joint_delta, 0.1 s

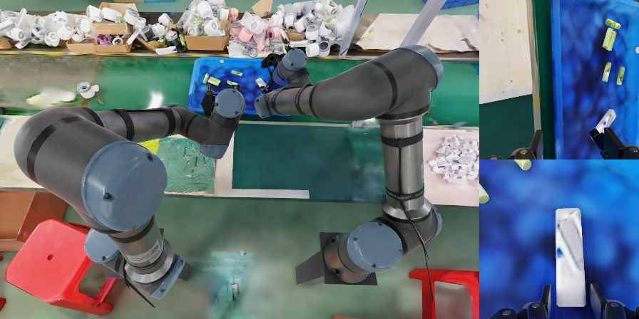R joints -62 -130 -98 -18 91 -2, 709 -112 16, 36 21 -91, 50 -86 0, 42. L joints -117 -103 -123 -9 105 -110, 502 25 159, 61 -2 -79, 79 -3 61, 61. Camera -137 -15 947, 47 2 -88, 3 -100 -1

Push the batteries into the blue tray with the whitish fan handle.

R500532504464500500502 L497509501489503495499
